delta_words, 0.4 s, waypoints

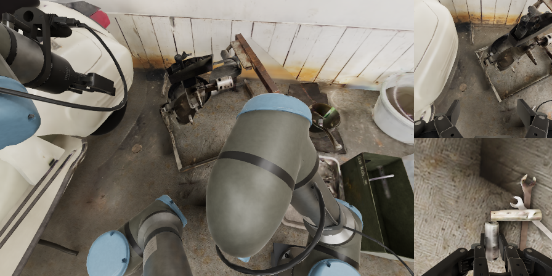R 50 917 153, 0 100 0, 3 0 100, 24. L -305 323 335, 4 87 49, 99 2 -11, 88. Camera 939, -5 87 50, 100 5 0

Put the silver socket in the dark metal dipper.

R right 2 up 50 away 4 cw 1 close 24
